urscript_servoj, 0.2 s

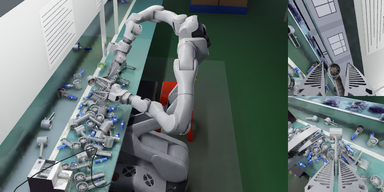R joints -5 -65 -75 -135 143 -44 -63, 214 -56 206, 43 30 -85, 50 -86 -6, 11. L joints 89 53 53 -127 -93 -45 -1, 272 68 215, 93 -34 13, -25 -33 91, 77. Base. Camera -228 1625 1234, 11 -82 -56, -99 -13 0
servoj([-0.0929, -1.1326, -1.3003, -2.3636, 2.4962, -0.7678, -1.1046]) # right
rq_move(232) # right
servoj([1.5605, 0.9275, 0.9294, -2.2158, -1.6236, -0.7928, -0.0103]) # left
rq_move(92) # left
set_base([0.000, 0.000, 0.0000])

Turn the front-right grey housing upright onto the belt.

servoj([-0.0368, -1.1204, -1.3402, -2.3519, 2.5083, -0.7481, -1.1046]) # right
rq_move(255) # right
servoj([1.5622, 0.8694, 0.9415, -2.1728, -1.6322, -0.8101, -0.0608]) # left
rq_move(89) # left
set_base([0.000, 0.000, 0.0002])
